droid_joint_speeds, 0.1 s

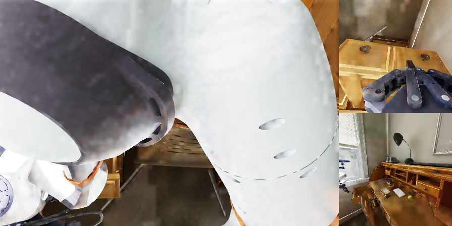R joints 64 32 -12 -136 -82 166 137, 300 365 -29, 39 -5 -92, 7 100 -2, 0. Camera -70 233 713, 58 -29 -76, -32 -94 11

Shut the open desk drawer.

[0.08, 0.31, -0.06, 0.19, -0.35, 0.04, 0.57, 1.00]
